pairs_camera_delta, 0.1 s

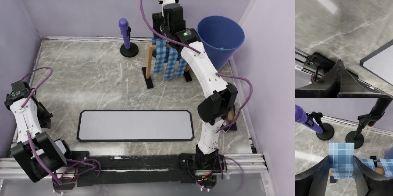R 57 -304 913, -23 -57 79, 97 -21 13, 44. L -439 120 923, -16 38 91, 72 -58 37, 0. Camera 980, 6 -49 -87

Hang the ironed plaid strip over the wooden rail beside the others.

R: position x=+1 y=-4 z=-3 rotation rx=-1.9 ry=-2.0 rz=+1.1 grip=-16 | L: position x=+0 y=+0 z=+0 rotation rx=-0.1 ry=+0.0 rz=+0.1
